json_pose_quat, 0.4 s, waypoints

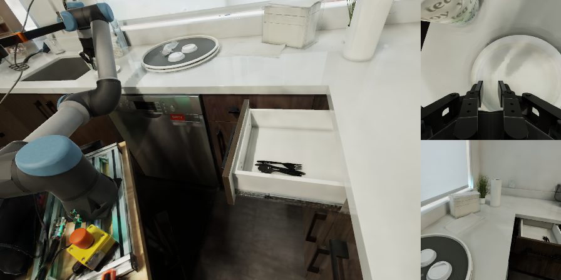R 779 239 47, -4 17 -98, 21 -96 -17, 22. Camera -351 -446 420, 73 10 -67, -1 -99 -16
{"arm": {"position": [0.779, 0.239, 0.047], "rotation": [0.087, -0.991, -0.105, 0.011], "gripper": 0.022}}

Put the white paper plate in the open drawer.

{"arm": {"position": [0.777, 0.162, 0.044], "rotation": [0.242, -0.970, 0.005, -0.005]}}
